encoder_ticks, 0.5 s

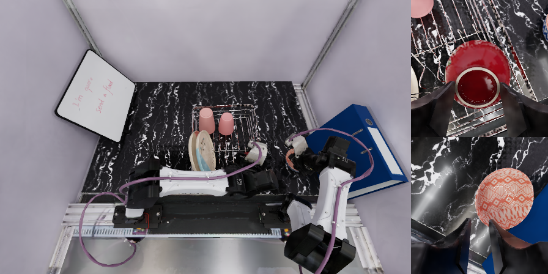R joints -31 49 41 -59 -26 -68, 179 -359 122, 53 19 -82, 62 -75 23, 26. L joints -84 113 89 -31 -50 -48, 165 -152 149, 80 -30 -51, -34 -94 3, 60. Camera -120 11 854, 51 1 -86, 0 -100 -1
1698,2607,2512,1380,1755,1270,26,1090,3328,3064,1701,1484,1504,60

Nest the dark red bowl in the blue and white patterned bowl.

1810,2718,2679,1327,1675,1485,27,1191,3125,2954,1860,1590,1597,19
